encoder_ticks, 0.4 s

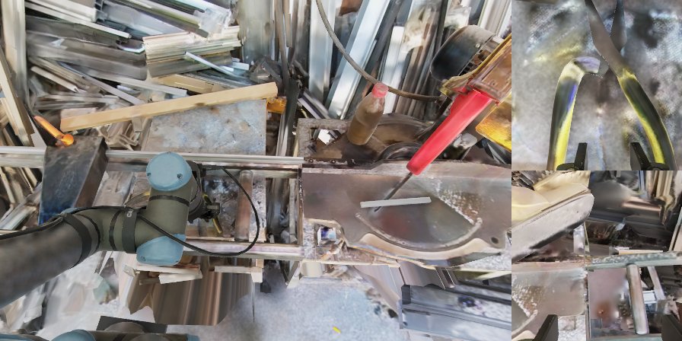R joints -130 -83 -93 -73 109 -37, 373 -687 422, 48 1 -88, 0 -100 -1, 88. L joints -85 -90 -146 -30 91 -6, 345 208 13, 9 2 -100, 18 -98 0, 40. Camera 91 3 763, 49 8 -87, 11 -99 -2
567,1099,989,1219,3283,1627,88,1079,1019,382,1708,3087,1982,40

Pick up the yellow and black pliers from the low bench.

567,1099,989,1219,3283,1627,88,1097,1026,379,1705,3080,2038,47
